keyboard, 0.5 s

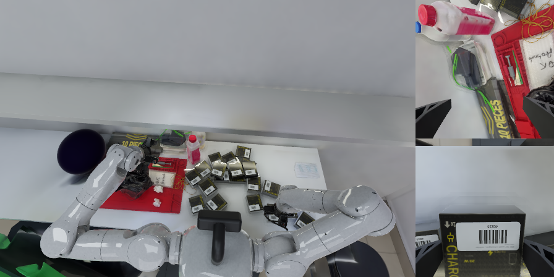R 355 1156 304, 1 100 0, -100 1 7, 74. L -253 936 528, 17 83 54, -35 56 -75, 90. Camera 1226, 1 84 55, 100 -1 0

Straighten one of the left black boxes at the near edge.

R> x41 L> d138 f53 w2 k2 e39 j19
